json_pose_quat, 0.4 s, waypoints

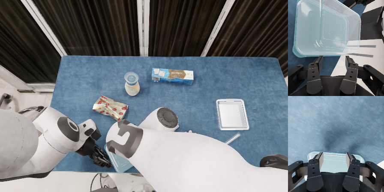R 298 31 35, -12 33 -94, -83 -55 -9, 47. L 231 147 39, -38 -56 -74, -60 -46 65, 47. Camera 187 -19 851, 39 2 -92, 2 -100 -1
{"right": {"position": [0.298, 0.031, 0.035], "rotation": [0.123, -0.871, 0.458, 0.131], "gripper": 0.047}, "left": {"position": [0.231, 0.147, 0.039], "rotation": [0.356, 0.852, -0.380, -0.063], "gripper": 0.047}}

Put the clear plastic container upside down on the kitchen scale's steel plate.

{"right": {"position": [0.295, 0.037, 0.036], "rotation": [0.124, -0.870, 0.459, 0.133]}, "left": {"position": [0.233, 0.141, 0.039], "rotation": [0.354, 0.855, -0.374, -0.064]}}
